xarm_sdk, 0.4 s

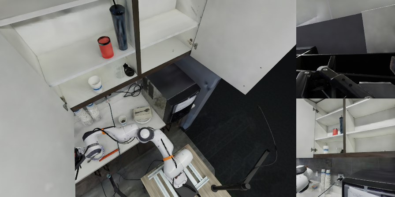R 419 676 654, -6 40 91, 23 -89 40, 88. Camera -36 291 1530, 47 -30 -83, -53 -85 0
arm.set_servo_cartesian([419.4, 676.1, 654.2, 23.8, -2.2, -166.6])
arm.set_gripper_position(850)

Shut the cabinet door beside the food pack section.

arm.set_servo_cartesian([394.9, 635.3, 656.5, 23.8, -4.4, -160.6])
